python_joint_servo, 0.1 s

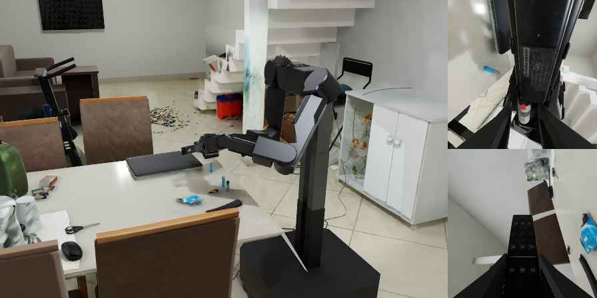R joints -6 -1 13 -97 -103 -12 17, 482 -29 170, 84 53 9, -4 22 -97, 35. L joints 43 -22 -47 82 114 27 -67, 449 -9 171, -18 -89 -41, 5 -43 90, 30. Camera 994 1682 813, -33 -88 -34, -94 35 0
right.servo_j([-0.106, -0.024, 0.230, -1.688, -1.802, -0.204, 0.291])
right.gripper.move(0.035)
left.servo_j([0.758, -0.378, -0.816, 1.423, 1.995, 0.470, -1.165])
left.gripper.move(0.030)

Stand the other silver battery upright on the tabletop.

right.servo_j([-0.107, -0.023, 0.231, -1.693, -1.801, -0.216, 0.287])
right.gripper.move(0.000)
left.servo_j([0.755, -0.375, -0.815, 1.420, 1.991, 0.467, -1.163])
left.gripper.move(0.000)
